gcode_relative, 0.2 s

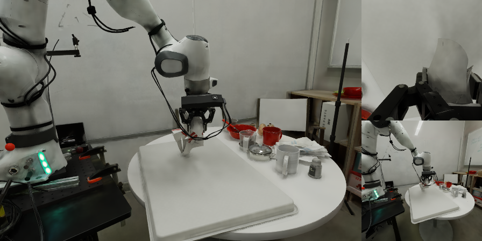R 525 -160 187, 11 19 -97, -85 53 1, 52. Camera 63 -800 459, 50 82 -28, 84 -53 -5

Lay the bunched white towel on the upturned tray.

G91 G1 X-16.8 Y-17.1 Z-9.5 A-0.8 B0.5 C0.2 S14.2
